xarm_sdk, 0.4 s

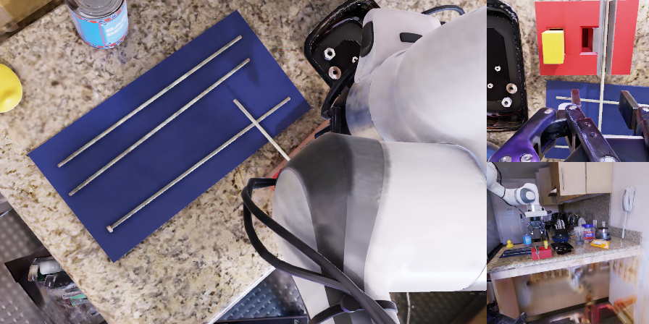R 541 -10 148, 1 -1 -100, -65 76 -1, 45. Camera 455 200 708, 10 -19 -98, -2 -98 19
arm.set_servo_cartesian([541.4, -9.9, 147.6, -179.2, 0.4, -139.2])
arm.set_gripper_position(428)

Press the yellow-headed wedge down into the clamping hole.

arm.set_servo_cartesian([538.1, -79.9, 137.7, -180.2, 0.1, -138.0])
arm.set_gripper_position(465)
